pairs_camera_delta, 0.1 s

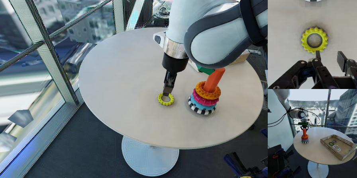R 125 3 566, -2 69 73, -26 70 -67, 35. Camera 499, -1 -69 -72

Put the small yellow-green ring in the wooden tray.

position x=-1 y=+4 z=+2 rotation rx=-0.1 ry=+1.7 rz=-0.2
